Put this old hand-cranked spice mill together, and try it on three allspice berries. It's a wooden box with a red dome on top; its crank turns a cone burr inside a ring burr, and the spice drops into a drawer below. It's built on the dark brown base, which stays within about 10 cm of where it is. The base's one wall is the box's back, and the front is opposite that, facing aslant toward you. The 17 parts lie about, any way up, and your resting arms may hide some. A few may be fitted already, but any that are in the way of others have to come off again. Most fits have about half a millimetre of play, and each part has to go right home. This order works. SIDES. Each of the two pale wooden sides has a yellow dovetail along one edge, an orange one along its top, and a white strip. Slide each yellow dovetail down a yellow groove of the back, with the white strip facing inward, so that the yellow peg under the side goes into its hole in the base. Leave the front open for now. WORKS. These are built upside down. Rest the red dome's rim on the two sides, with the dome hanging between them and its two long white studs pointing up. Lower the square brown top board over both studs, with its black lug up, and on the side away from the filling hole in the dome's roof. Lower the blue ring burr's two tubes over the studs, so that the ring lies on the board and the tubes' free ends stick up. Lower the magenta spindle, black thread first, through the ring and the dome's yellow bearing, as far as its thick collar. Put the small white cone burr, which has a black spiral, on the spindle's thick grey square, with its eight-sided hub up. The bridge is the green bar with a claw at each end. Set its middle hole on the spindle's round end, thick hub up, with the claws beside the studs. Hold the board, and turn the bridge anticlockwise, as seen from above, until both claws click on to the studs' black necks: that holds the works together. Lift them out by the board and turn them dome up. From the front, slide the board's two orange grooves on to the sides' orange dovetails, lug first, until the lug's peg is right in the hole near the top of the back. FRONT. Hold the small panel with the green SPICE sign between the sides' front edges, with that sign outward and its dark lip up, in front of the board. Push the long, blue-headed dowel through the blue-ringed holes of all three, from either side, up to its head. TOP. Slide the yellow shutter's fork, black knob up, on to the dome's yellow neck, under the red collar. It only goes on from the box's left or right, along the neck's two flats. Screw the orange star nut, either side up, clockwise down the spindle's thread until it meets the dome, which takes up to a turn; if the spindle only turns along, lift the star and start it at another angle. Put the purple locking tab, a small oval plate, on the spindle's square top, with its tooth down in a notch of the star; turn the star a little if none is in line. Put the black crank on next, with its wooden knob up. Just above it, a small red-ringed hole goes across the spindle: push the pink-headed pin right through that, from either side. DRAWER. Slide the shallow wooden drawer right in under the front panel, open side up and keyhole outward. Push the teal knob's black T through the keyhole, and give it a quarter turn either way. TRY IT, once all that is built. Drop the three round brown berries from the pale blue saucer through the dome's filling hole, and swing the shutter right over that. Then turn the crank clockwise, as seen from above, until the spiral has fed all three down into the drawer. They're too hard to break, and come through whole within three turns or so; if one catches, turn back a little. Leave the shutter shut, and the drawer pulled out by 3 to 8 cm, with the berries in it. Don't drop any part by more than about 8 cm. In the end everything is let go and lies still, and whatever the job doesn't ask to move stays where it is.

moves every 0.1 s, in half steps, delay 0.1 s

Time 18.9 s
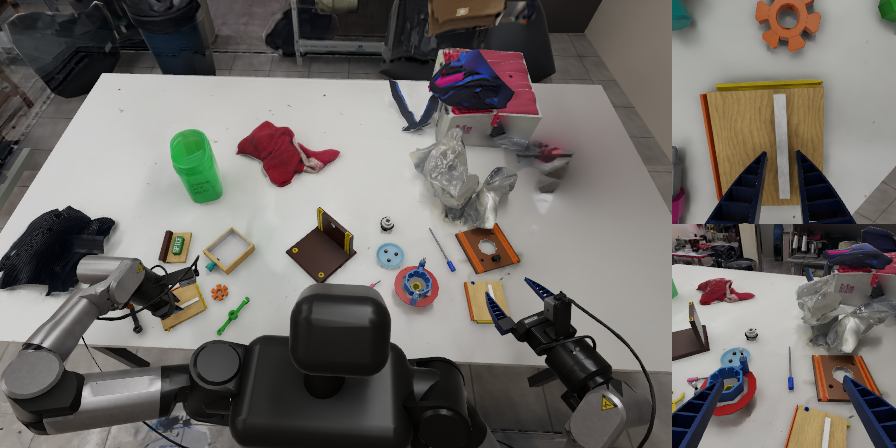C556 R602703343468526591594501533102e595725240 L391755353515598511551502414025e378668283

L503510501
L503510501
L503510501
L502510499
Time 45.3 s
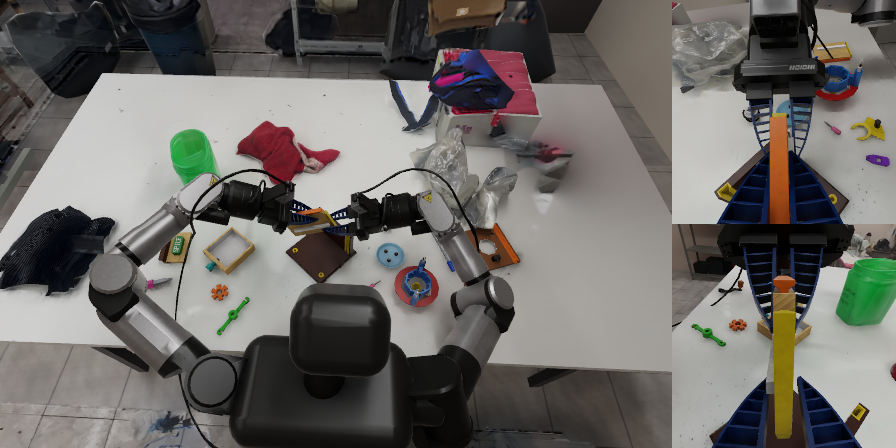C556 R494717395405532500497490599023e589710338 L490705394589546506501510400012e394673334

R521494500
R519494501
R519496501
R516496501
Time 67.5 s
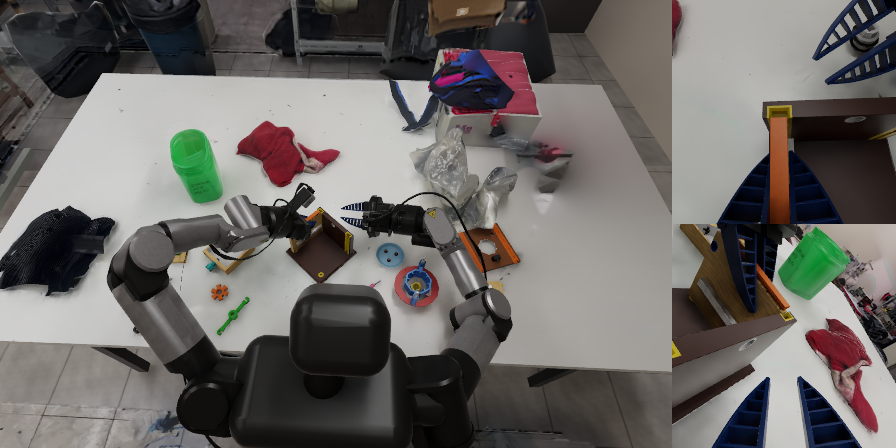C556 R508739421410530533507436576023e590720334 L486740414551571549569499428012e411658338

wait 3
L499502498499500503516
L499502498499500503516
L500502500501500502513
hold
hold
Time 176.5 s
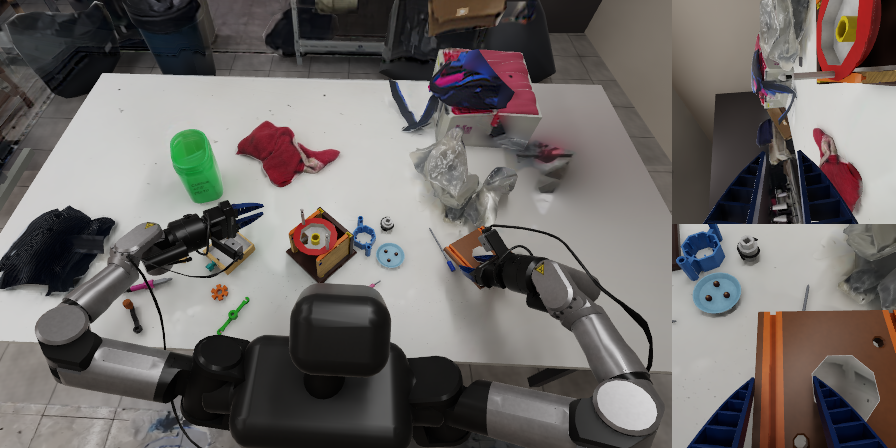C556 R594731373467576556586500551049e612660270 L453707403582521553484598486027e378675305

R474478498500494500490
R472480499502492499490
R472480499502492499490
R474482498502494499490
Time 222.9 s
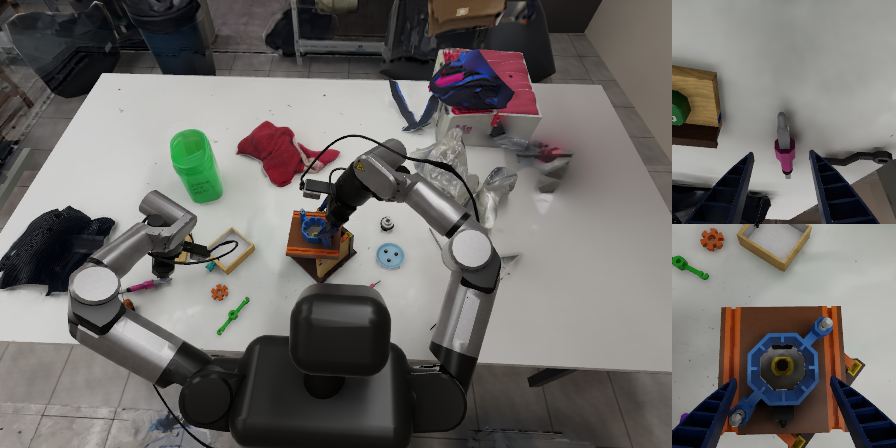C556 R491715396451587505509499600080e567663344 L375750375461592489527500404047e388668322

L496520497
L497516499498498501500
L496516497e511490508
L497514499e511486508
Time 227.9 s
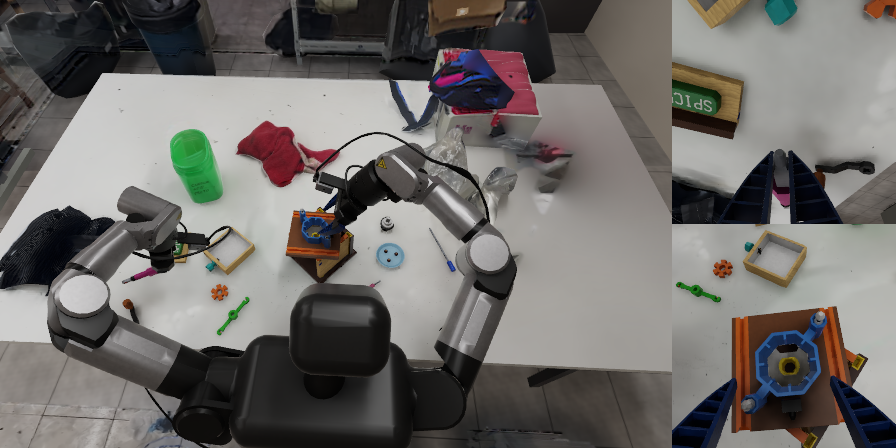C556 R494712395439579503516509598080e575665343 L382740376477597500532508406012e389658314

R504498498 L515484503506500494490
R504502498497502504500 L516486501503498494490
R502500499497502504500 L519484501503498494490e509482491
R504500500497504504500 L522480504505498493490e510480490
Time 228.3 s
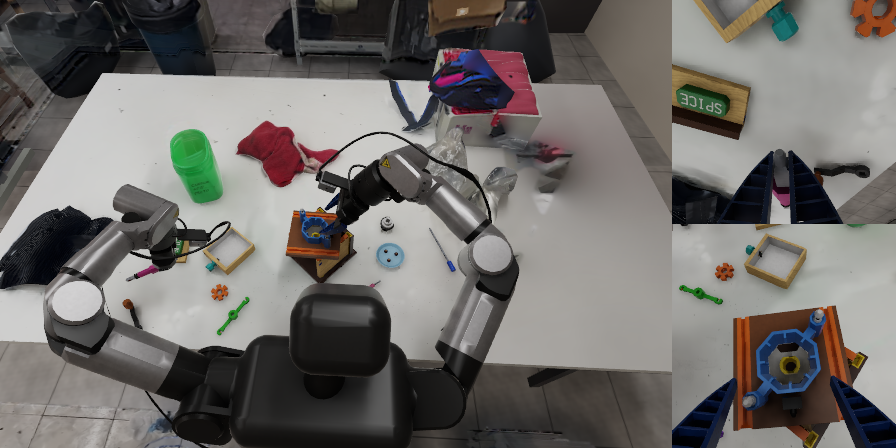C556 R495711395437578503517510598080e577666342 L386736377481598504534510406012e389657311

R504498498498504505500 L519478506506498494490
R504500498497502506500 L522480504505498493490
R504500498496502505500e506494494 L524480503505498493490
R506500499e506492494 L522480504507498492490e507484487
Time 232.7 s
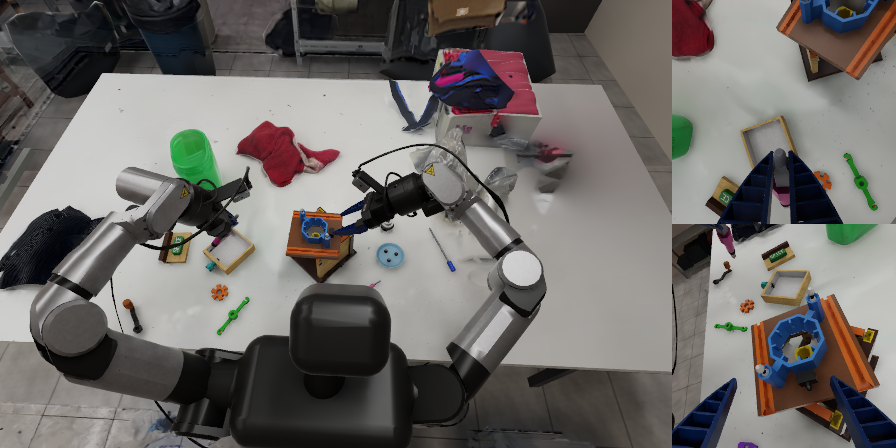C556 R504710392418557499524535591080e593673336 L439699388527589536552518417012e400641300

R504502500 L524486503503500494490
R506502499497502504500 L525486505503498494490
R505502497496502505500 L528486506503498494490
R506504499 L530486505503500494490
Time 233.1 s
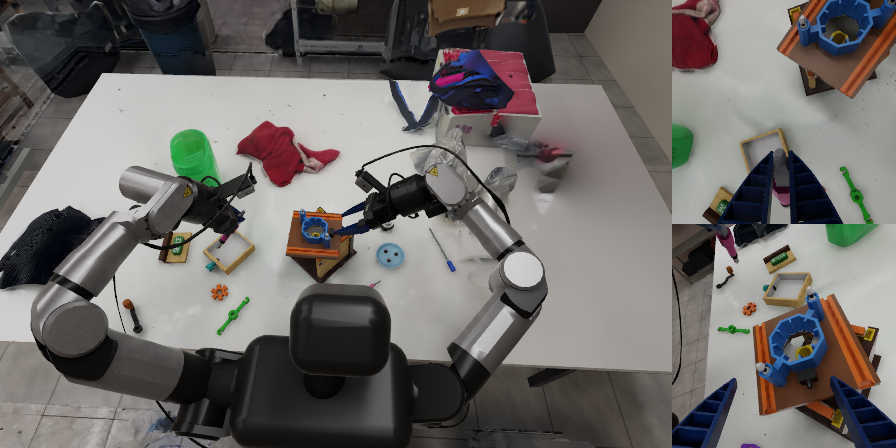C556 R505710391417555499524537590080e594674335 L444696389531587539554518418012e400641300

R504502498497502504500 L529486503502500492490e497504504
R506502499496502505500 L527486504502498492490
R505504497496502505500 L527486504503498494490
R506504499 L527488504503500494490
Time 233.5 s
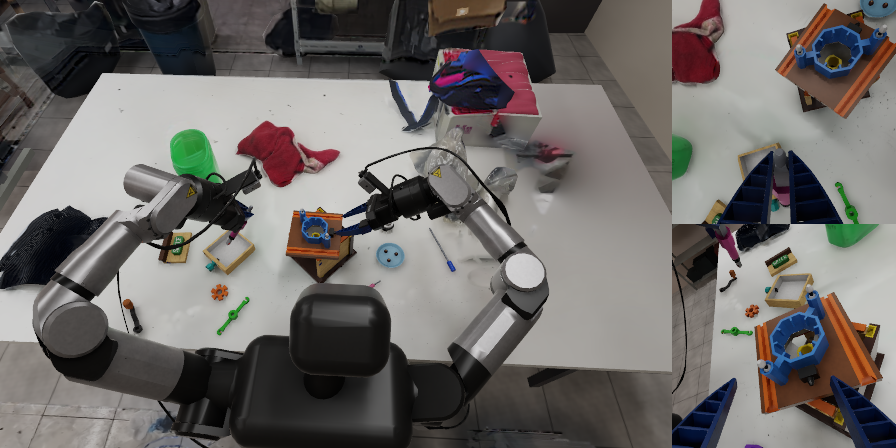C556 R506711391415553498523540589080e595675335 L449693390535584541556517419012e401641301

R504504500497502504500 L526488502503500494490
R504502498496502505500 L524490503503498494490
R505504497 L527488504502500492490
R505504497497500504500 L530486505502500492490
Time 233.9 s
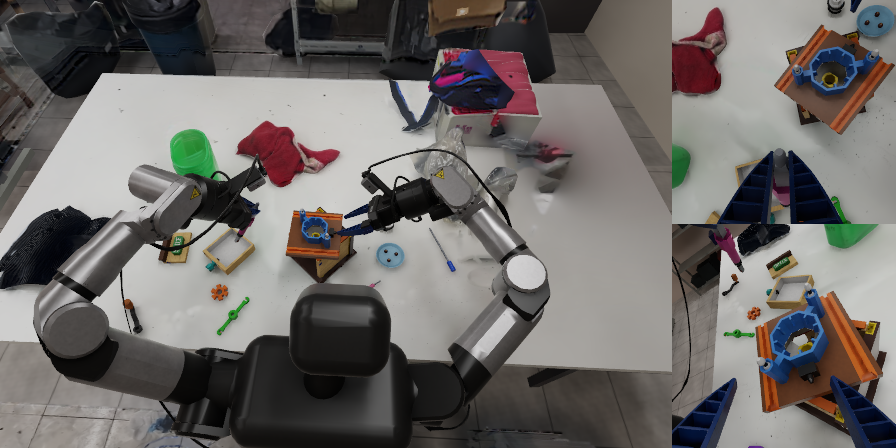C556 R507711391414551498524542588080e596676334 L454691390539581544557516419012e401640301

R505502497497500506500 L528486506504498491490
R506504499496502505500 L528486506505498493490
R506504499 L529488503503500494490
R504502500497502504500 L529488503502500492490
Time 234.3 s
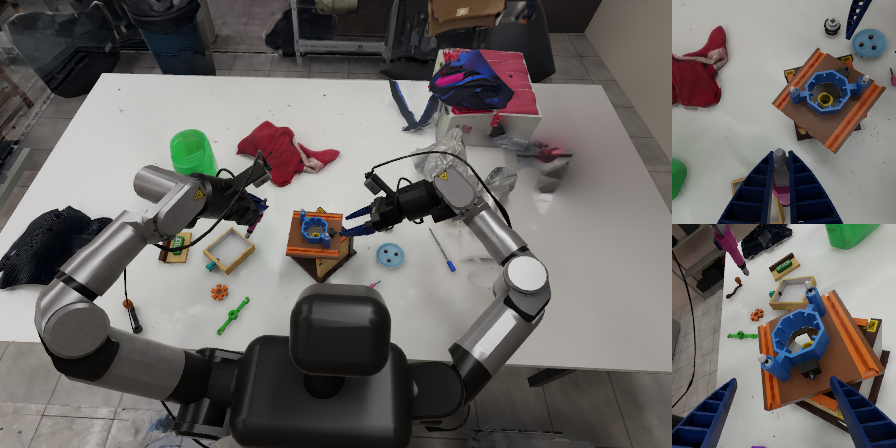C556 R508711391413549498522544587080e597677334 L459688392543578546559515420012e402640301

R504502498496502505500 L526490502502500492490
R504506500496502505500 L526492502502500492490
R504504500 L527490504504498491490
R506504499496502505500 L529492503504498491490
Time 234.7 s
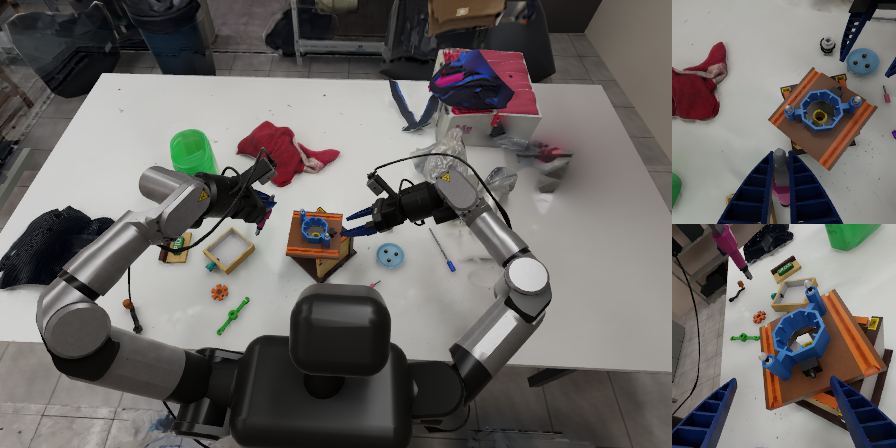C556 R509712390411546497522547586080e597678333 L465686393547574548560513421012e402639301

R506504499496502505500 L530490502504500491490
R506506499496502505500 L531490504503500489490e495504507
R505504497 L530490505503500489490
R506504499496502505500 L527492504504500491490
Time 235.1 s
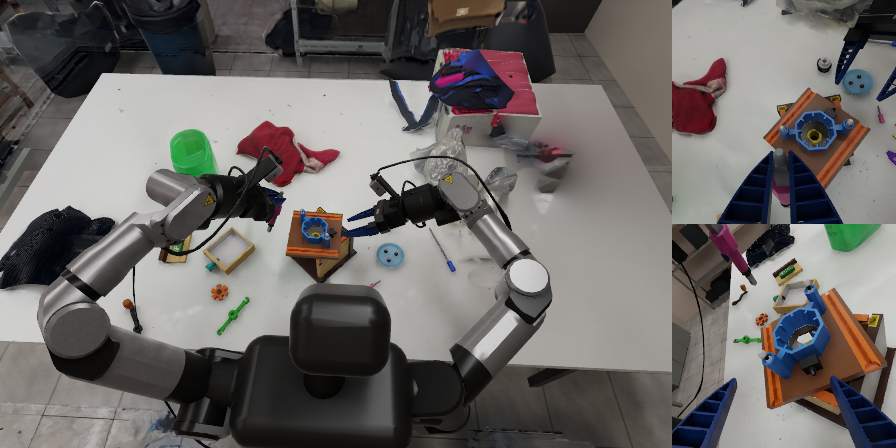C556 R509712390410544497521549584080e598679333 L471683394552569551562511422012e402640301

R504504498 L517494502
R504506498 L519496501501500493490
R504504498497500504500 L527496504503500489490
R505504497494500506500 L531496504504500486490
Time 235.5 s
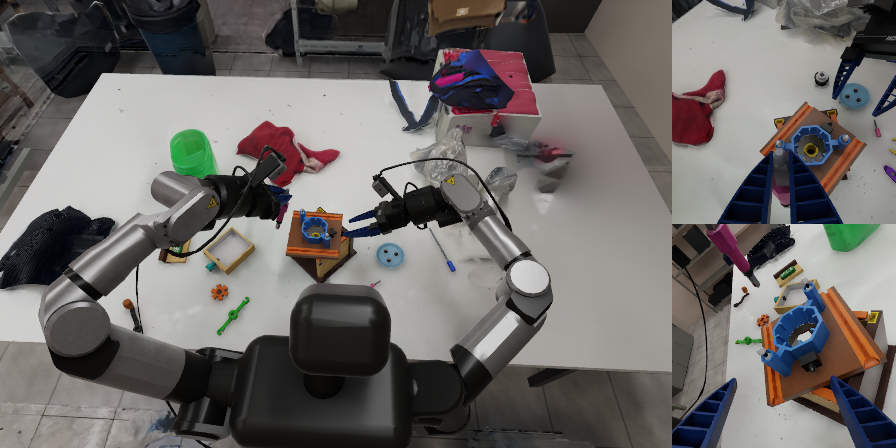C556 R510713390409542497521551583080e599680333 L475682395555564553562510422012e402640302

R506508499494502506500 L530496502504500486490
R504506500496502505500 L528496501505500488490
R504506500496502505500 L526498502503500489490
R504504498 L514500501501500493490
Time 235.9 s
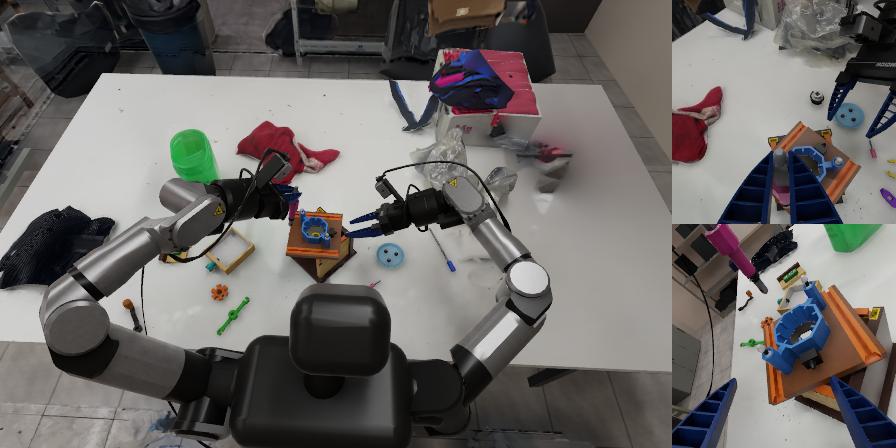C556 R511714390408538496519555581080e599682332 L481681396561557555563508423012e402640302

R504506498497500504500 L512502501501500493490
R504504498496500505500 L517502502502500492490
R504506500496502505500 L519504501503500489490
R504506498496502505500 L518504500503500489490
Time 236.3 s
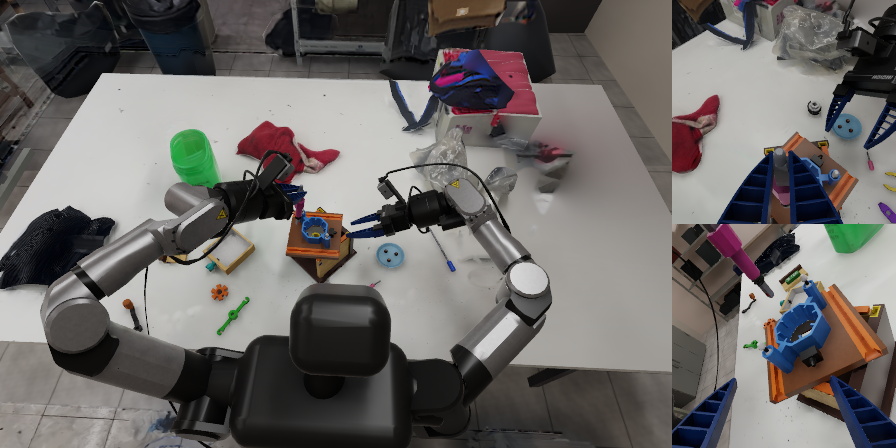C556 R512714389407536496518557580080e600683332 L484681396564552557564506423012e401641303

R504506498 L515504499502500492490
R504506498496500502500 L512504501501500493490
R502504499 L512504501501500493490
R502506499497502504500 L512504501501500493490
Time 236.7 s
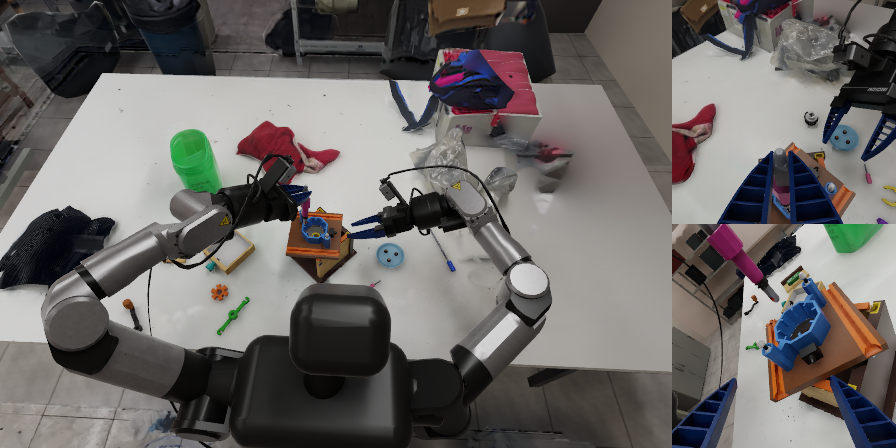C556 R512715389406534496518559579080e600684332 L486681397566547558564504423012e400642304

R499504498 L509502500
R502506499 L504504500
R502502499496500502500 L504506500501500497490
R502504499 L506508499
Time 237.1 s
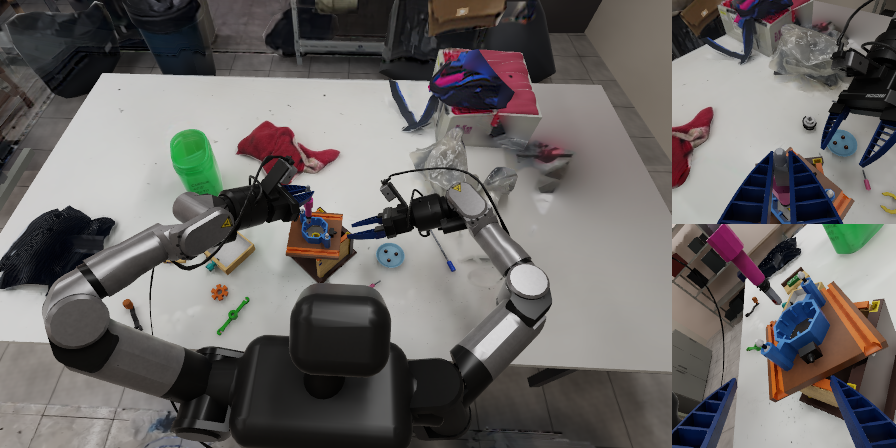C556 R513716389405532496517560578080e601685332 L488682397568545558564502423012e400642305

R502506499497500504500 L506510499501500497490
R502506499496500505500 L504510500503500496490
R502506499 L504510500
R502504499497502504500 L503510501501500497490
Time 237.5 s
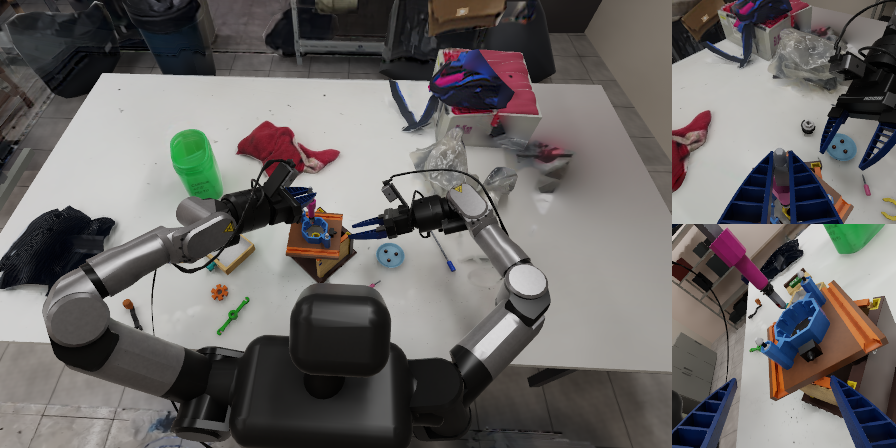C556 R513716389405530495516562577080e600686332 L489683397569543559564502423012e400643305

R502504499 L504510500
R504506498496500502500 L504510498500500496490
R502504499496500502500 L504508500
R502504499 L503506501
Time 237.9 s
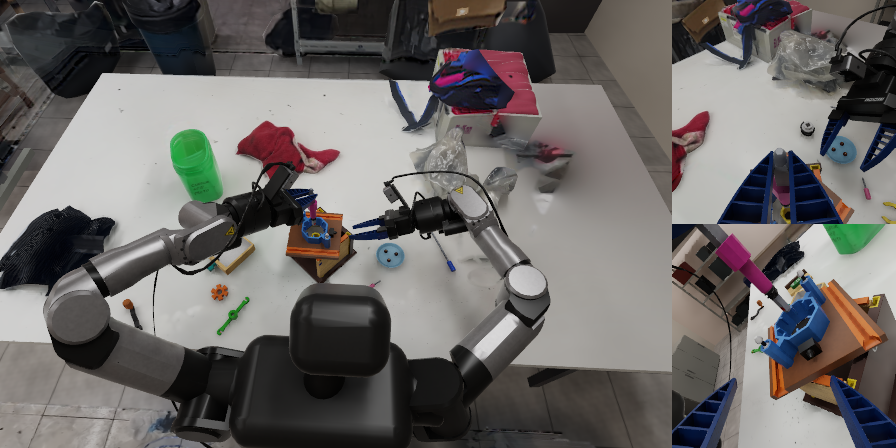C556 R514717389404529495515563576080e601687332 L490684397569541559565501424012e400643306

hold
hold
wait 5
L502502499
L502502499499502503490
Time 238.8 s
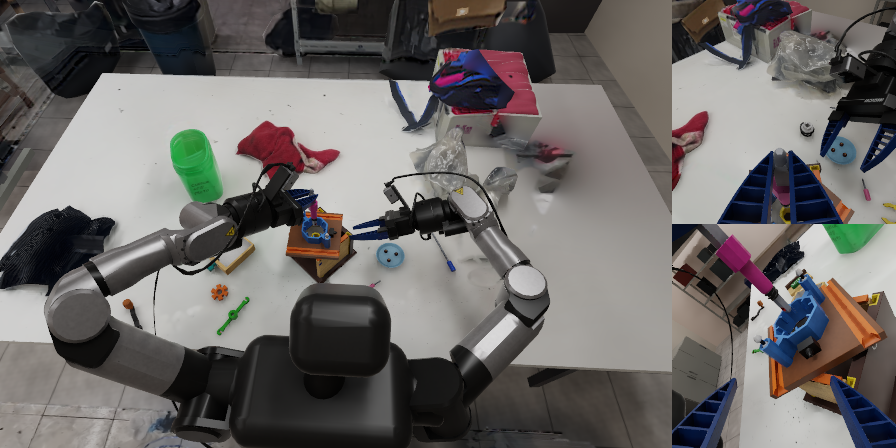C556 R514717389404528495515564575080e601688332 L490685397570541559565500424012e399643307

L500504500
L498506501
L500508500
L500510500
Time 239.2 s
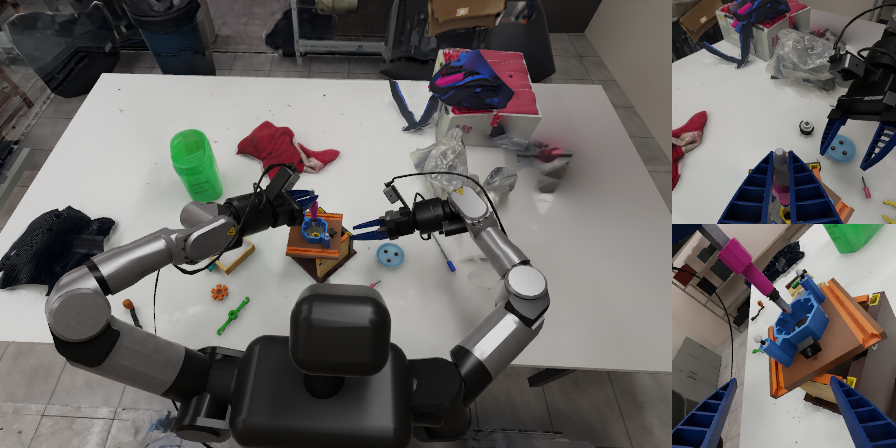C556 R514717389404528495515564575080e601688332 L490686397570542558564501423012e399644307

L498510501
L497510499
L499510498
L500510500
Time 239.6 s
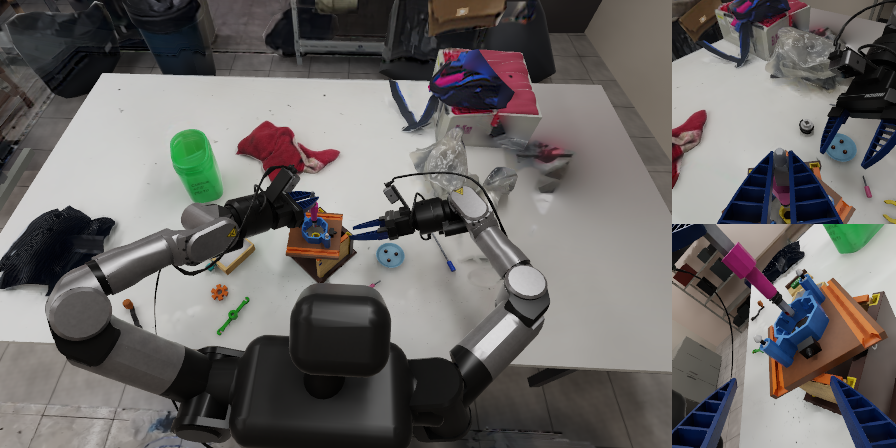C556 R514717389404528495515564575080e601688332 L490687397570542558564501423012e399644307

L498512501
L498510501
L500510500
L500510500
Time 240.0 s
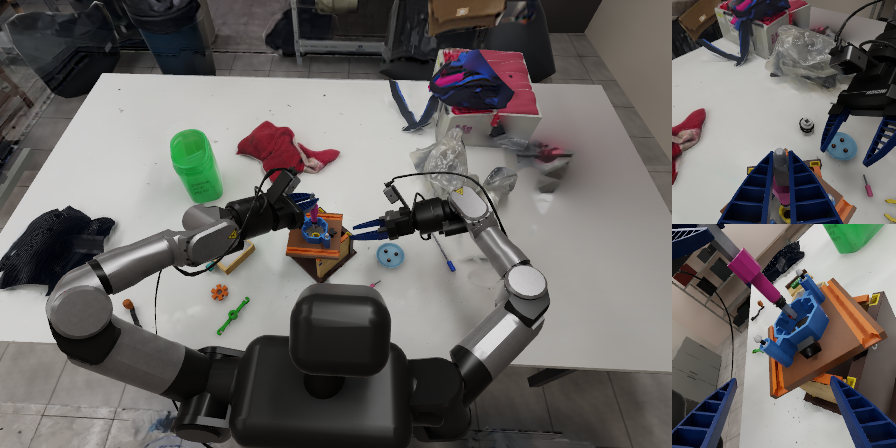C556 R514717389404528495515564575080e601688332 L490689397570542558564501423012e399644308

L499510498
L497510499
L498510501
L498510501
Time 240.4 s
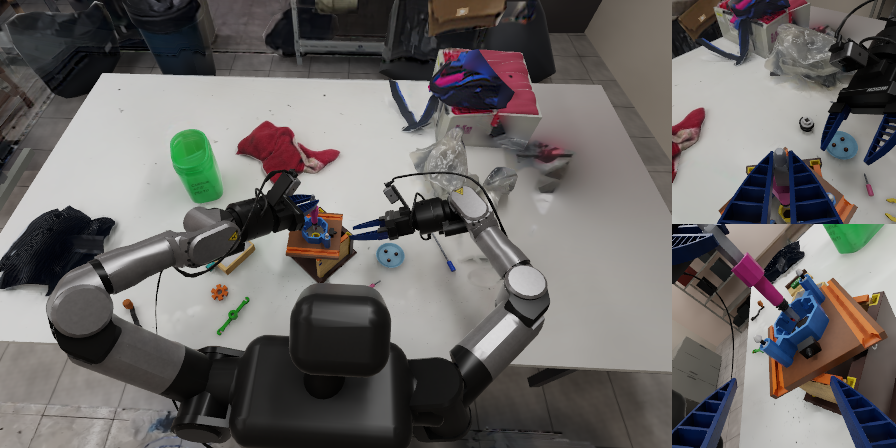C556 R514717389404528495515564575080e601688332 L490690397570542558564501423012e399644308

L500510500
L499510498
L499510498
L498510501
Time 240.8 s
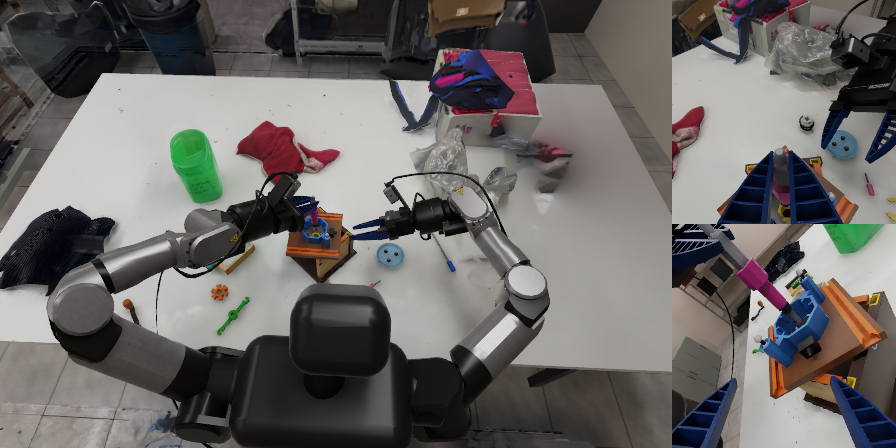C556 R514717389404528495515564575080e601688332 L490692397570542558564501423012e399644309

L498510501
L500510500
L500510500
L499510498
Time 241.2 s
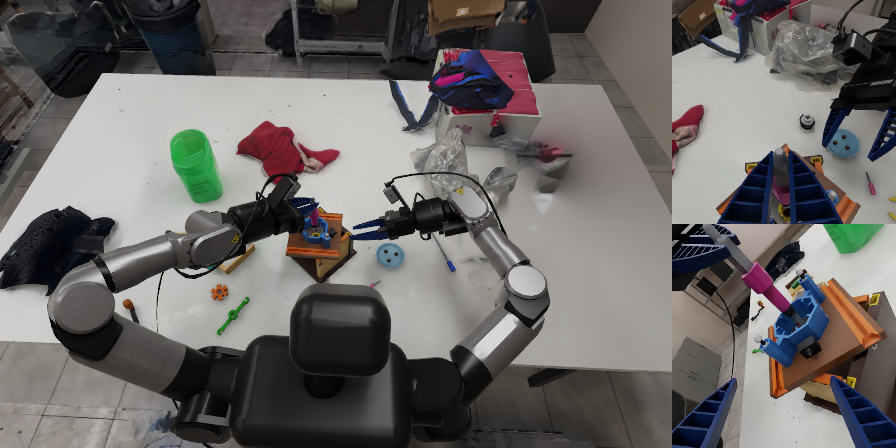C556 R514717389404528495515564576080e601688332 L490694397570542558564501423012e399645309

L499508498
L500508500
L498510501
L498508501
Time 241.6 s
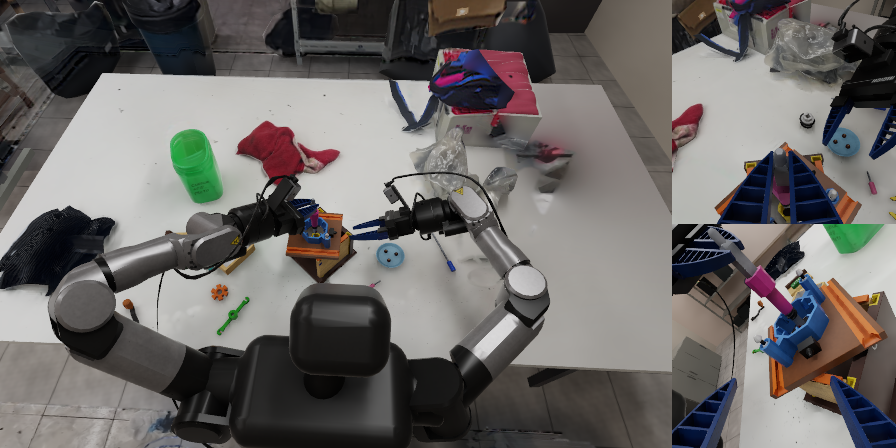C556 R514717389404528495515564576080e601688332 L490695397570542558564501423012e399645310

L500508500
L500508500
L501508497
L501506497
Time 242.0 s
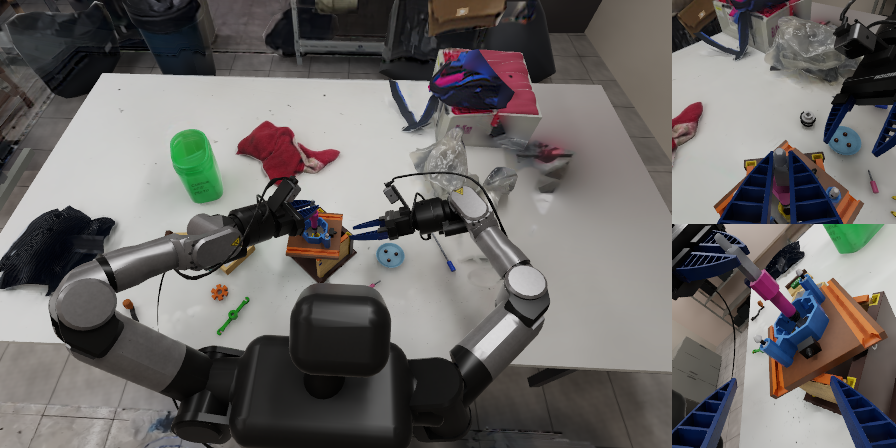C556 R514717389404528495515564576080e601688332 L490696397570542558564501423012e399645310

L500506500
L498508501
L500510500
L500508500
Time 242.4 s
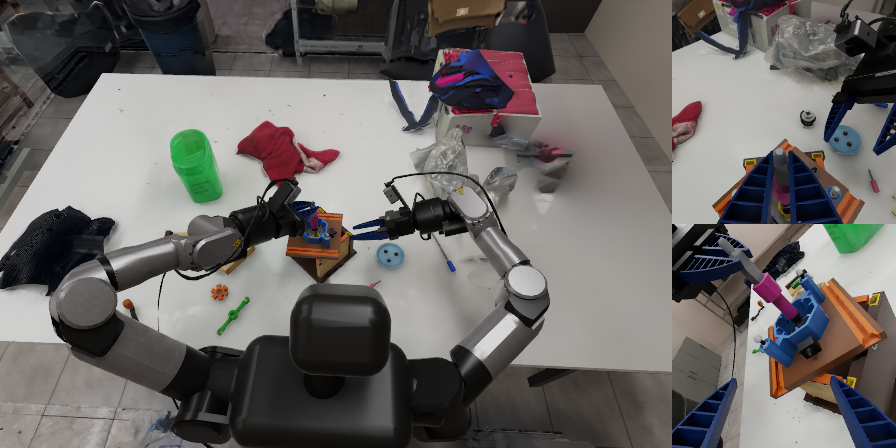C556 R514717389404528495515564576080e601688332 L490698397570542558564501423012e399645311

L499508498
L501506497
L500506500
L498508501
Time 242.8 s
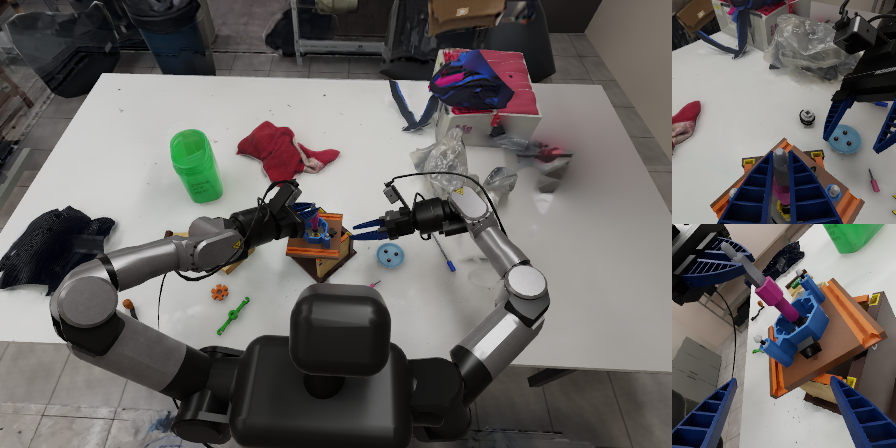C556 R514717389404528495515564576080e601688332 L490699397570542558564501423012e399646311

L500506500
L502506499
L500506500
L499506498
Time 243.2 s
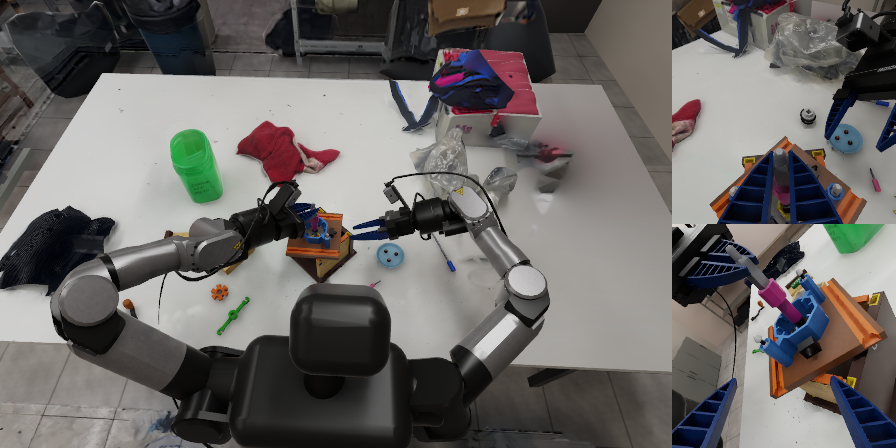C556 R514717389404528495515564576080e601688332 L490700397570542558564501423012e399646312

L502506499
L500508500
L500510500
L501506497
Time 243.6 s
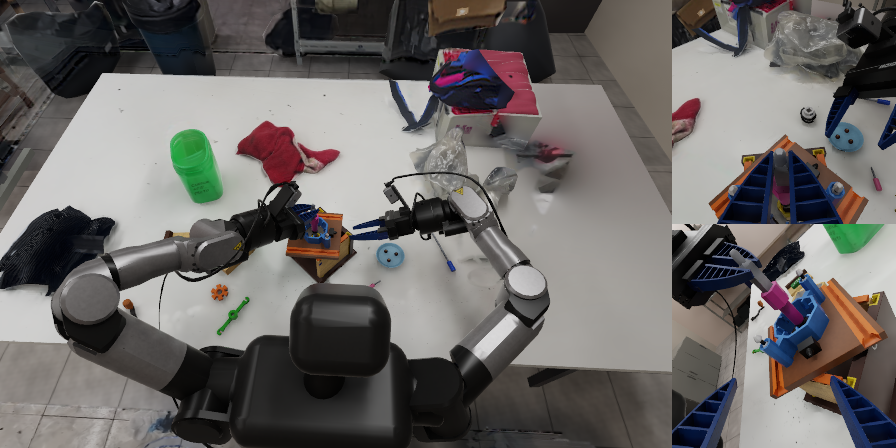C556 R514717389404528495515564576080e601688332 L490701398570542558564501423012e399646312

L501506497
L500508500
L500508500
L500508500
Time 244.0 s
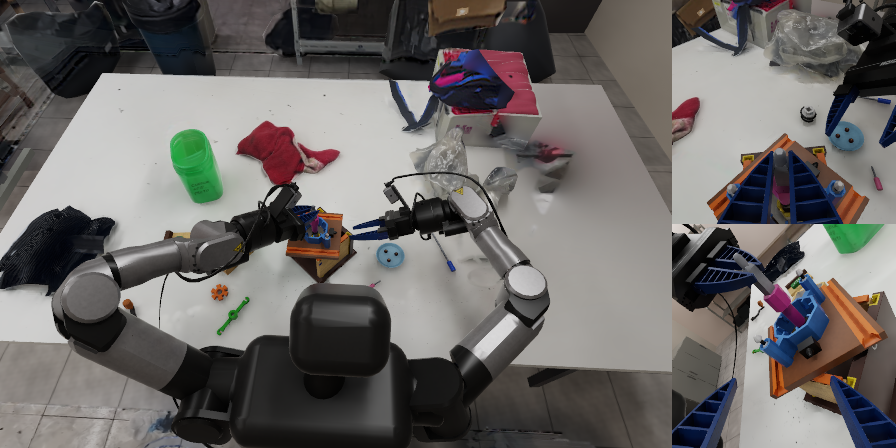C556 R514717389404528495515564576080e601688332 L490702397570542558564501423012e399646313

L502510499
L501508497
L501508497
L500508500
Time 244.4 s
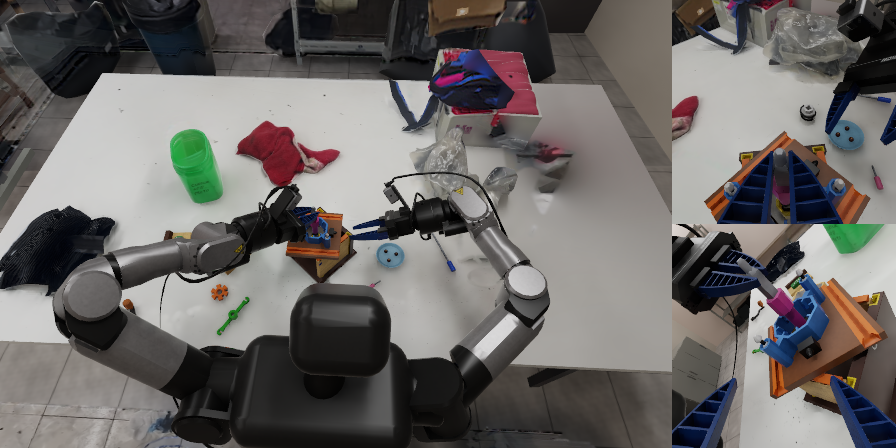C556 R514717389404528495515564576080e601688332 L490703397570542558564501423012e399647313

L500508500
L500508500
L500508500
L501510497
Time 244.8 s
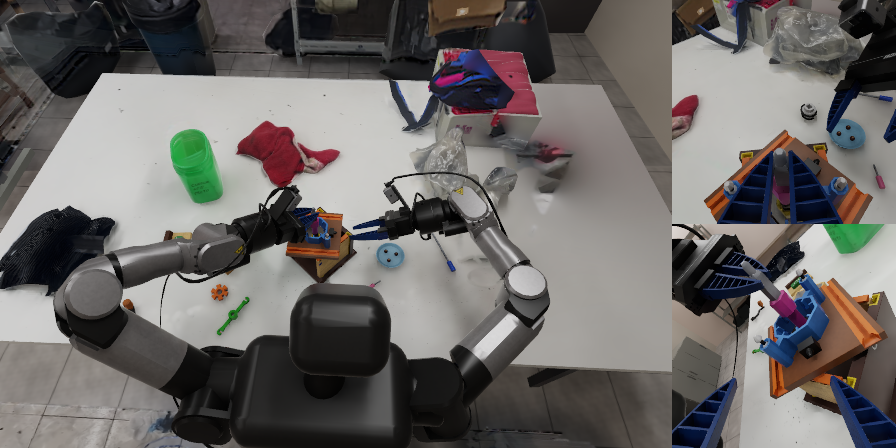C556 R514717389404528495515564576080e601688332 L490705398570542558564501423012e399647314

L501510497
L500508500
L500508500
L502508499
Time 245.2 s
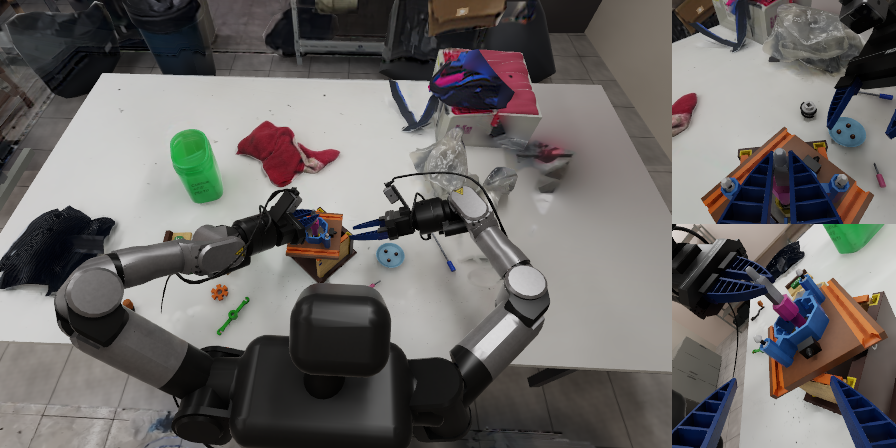C556 R514717389404528495515564576080e601688332 L490706397570542558564501423012e399647315

L500510500
L501512497
L501508497
L500508500
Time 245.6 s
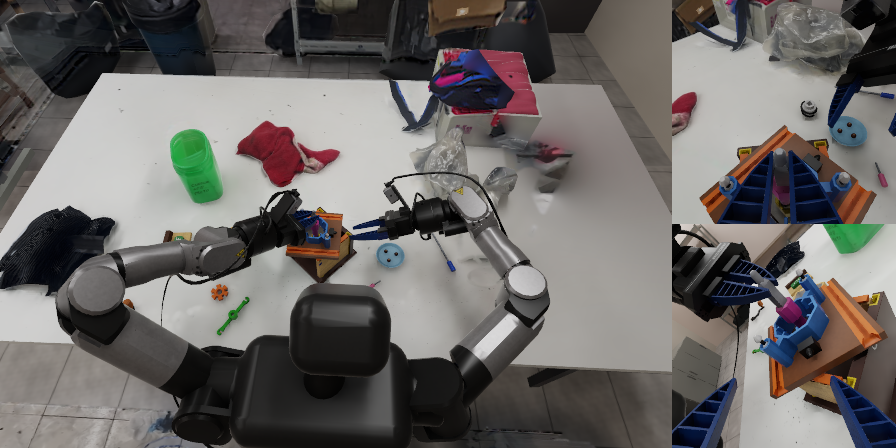C556 R514717389404528495515564576080e601688332 L490708397570542558564501423012e399648316

L500510500
L500510500
L500510500
L500508500
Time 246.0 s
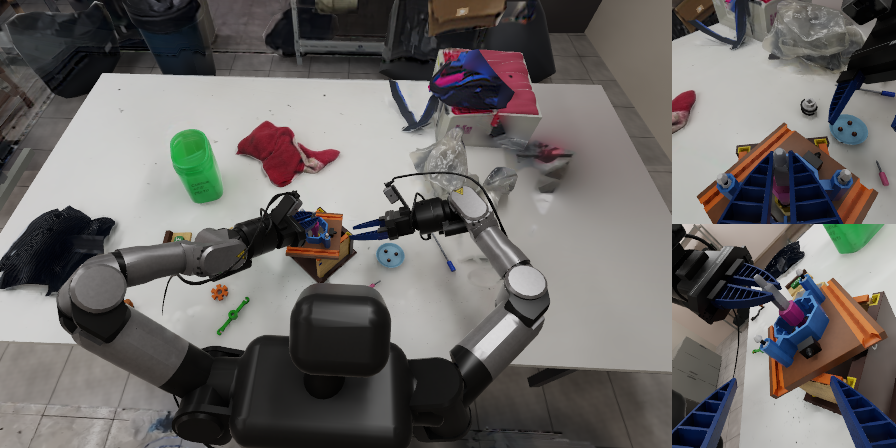C556 R514717389404528495515564576080e601688332 L490709397570542558564501423012e399648316

L502508499
L502510499
L501510497
L499510498
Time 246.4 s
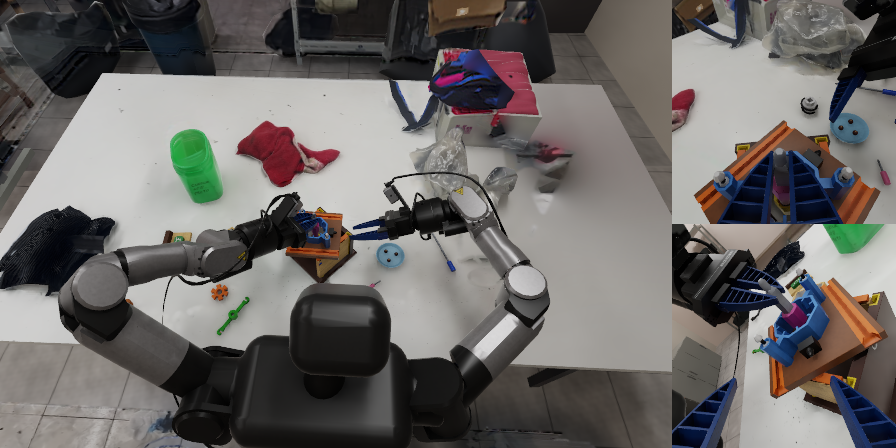C556 R514717389404528495515564576080e601688332 L490711397570542558564501423012e400648317

L500508500
L500508500
L502508499
L502510499
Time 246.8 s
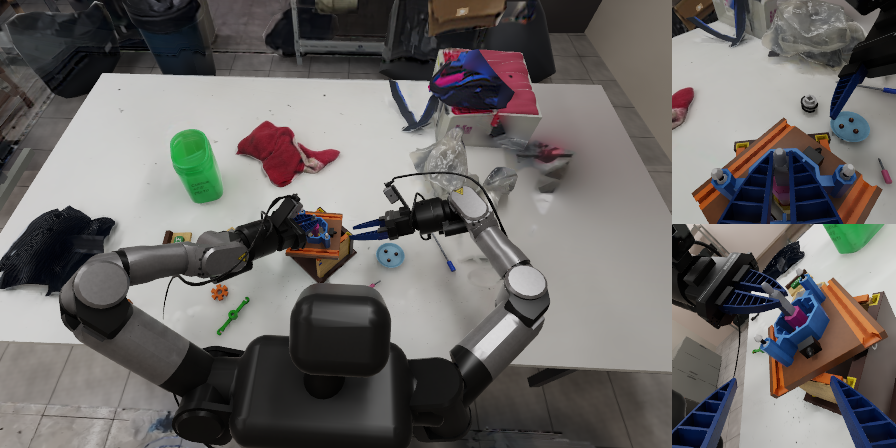C556 R514717389404528495515564576080e601688332 L490712398570542558564501423012e400649318

L500510500
L499508498
L499508498
L500510500
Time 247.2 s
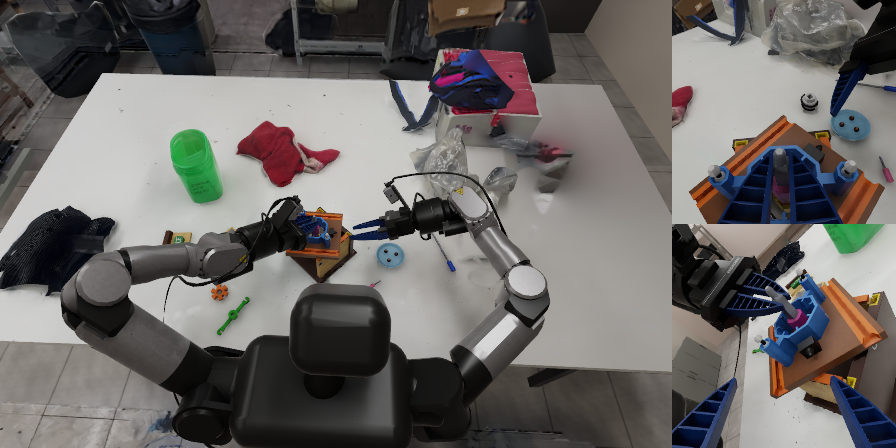C556 R514717389404528495515564576080e601688332 L490714397570542558564501423012e400649319

L500512500
L502510499
L502508499
L501508497
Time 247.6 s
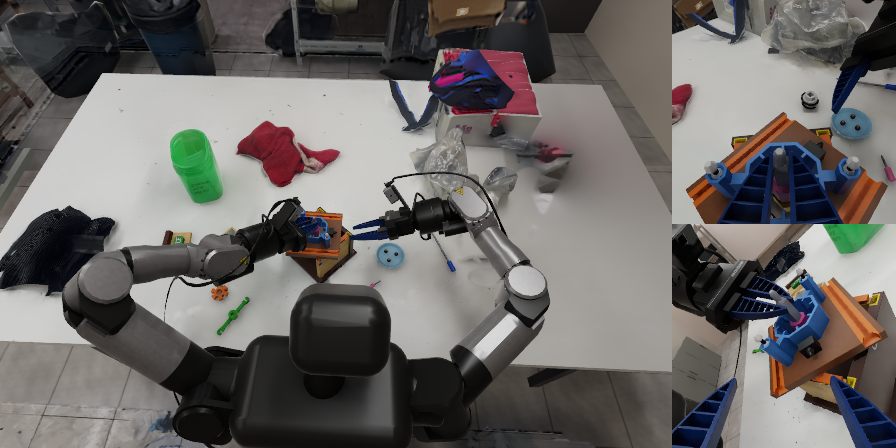C556 R514717389404528495515564576080e601688332 L490716398570542558564501423012e400650320

L499508498
L500510500
L500510500
L500508500
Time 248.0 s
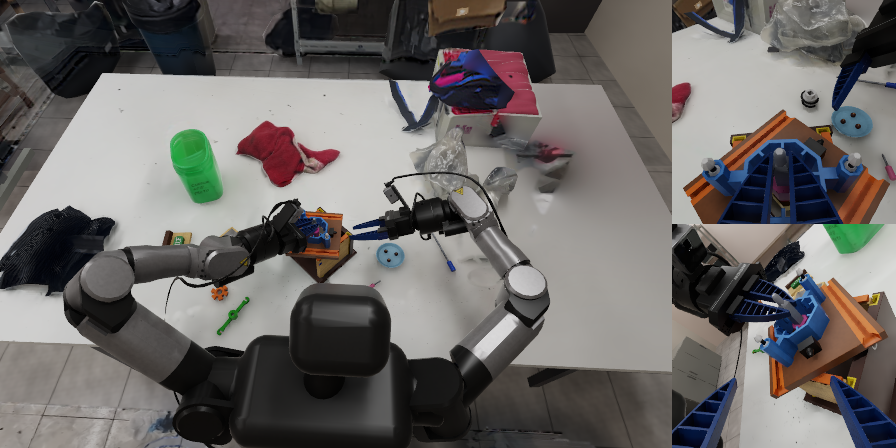C556 R514717389404528495515564576080e601688332 L490717397570542558564501423012e400650321

L502508499
L502510499
L501512497
L499510498
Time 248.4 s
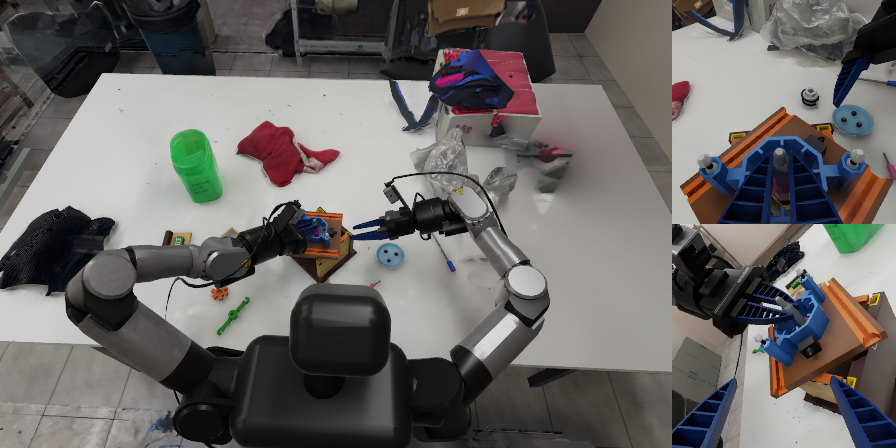C556 R514717389404528495515564576080e601688332 L490719397570542558564501423012e400651322

L500508500
L500506500
hold
hold
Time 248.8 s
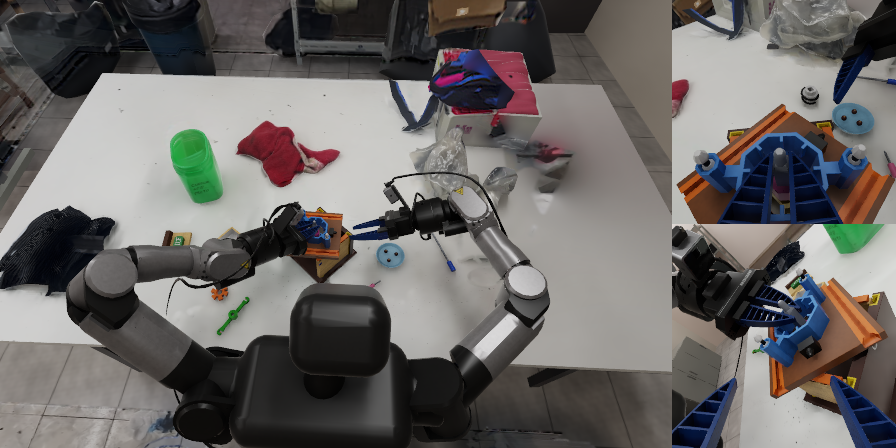C556 R514717389404528495515564576080e601688332 L490720397570542558564501423012e400651322

hold
L500500500500500500514
L500500500500500500510
L500500500500500500507
hold
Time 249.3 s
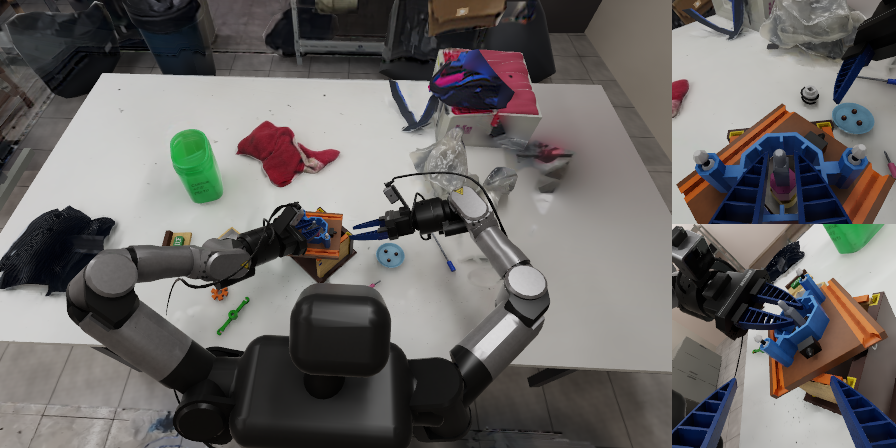C556 R514717389404528495515564576080e601688332 L490720397570542558564501423021e400651322

hold
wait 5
R506506508504502498481 L492496493
R515512515508502494481 L484490486
R521516518509502491490 L480488483
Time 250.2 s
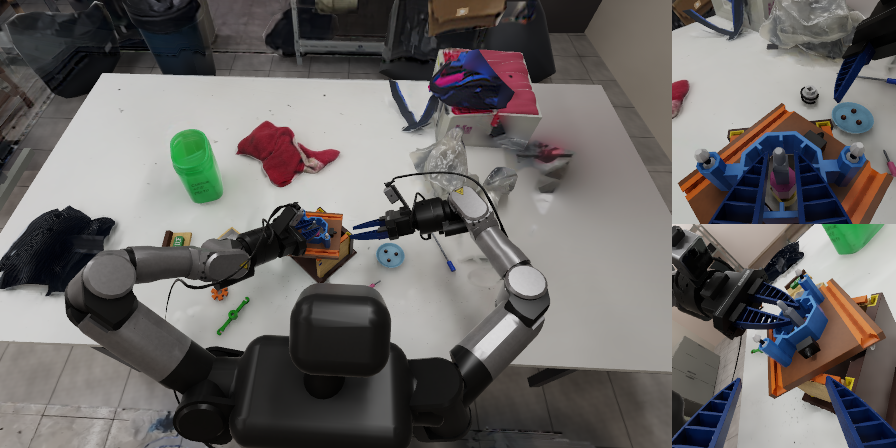C556 R514718390404529496516562577067e601688332 L489719396570542558564501423021e399651321

R521514518510502493500 L480488483
R519514519510502493500 L480488483
R518516517509502491500 L480488483
R518514517509502491500 L488492490
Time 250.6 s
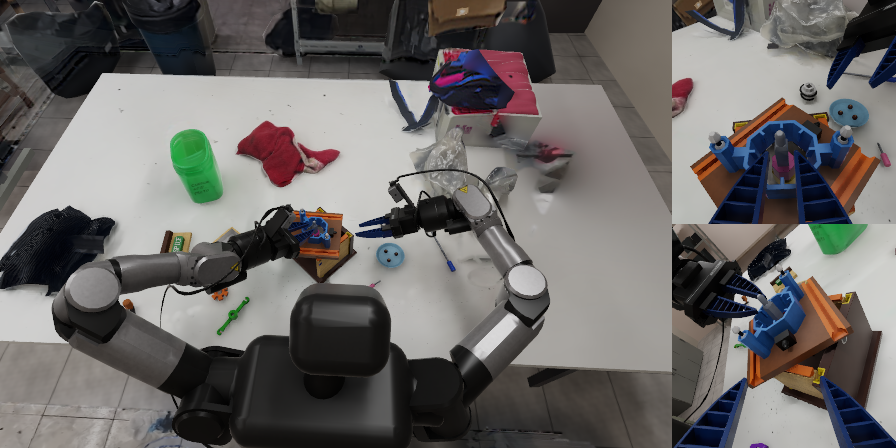C556 R519721393406534500521556580062e601687332 L485717393570542558564501423021e395652316

R518514517509502491500 L496498497
R521514518509502491500
R520514517509502491500
R518514517509502491500
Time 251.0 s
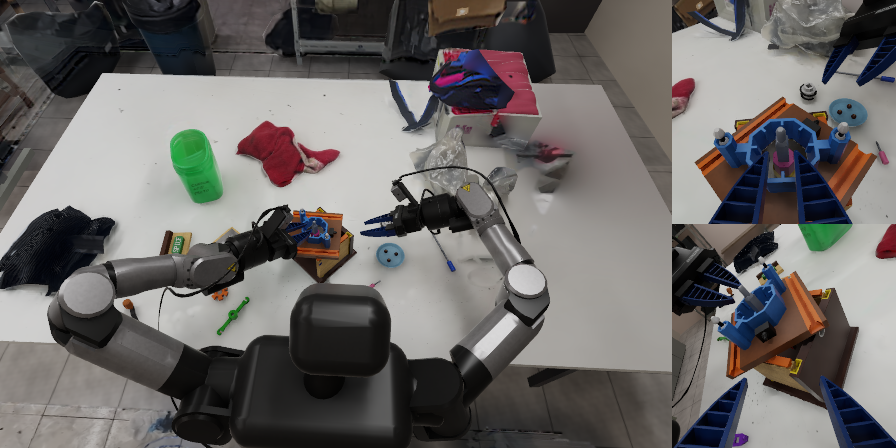C556 R523724397408540504525550583062e600687332 L484716393570542558564501423021e394652314

R519514519509502491500
R519514519509502491500
R519516519509500491500
R519516519509500491500
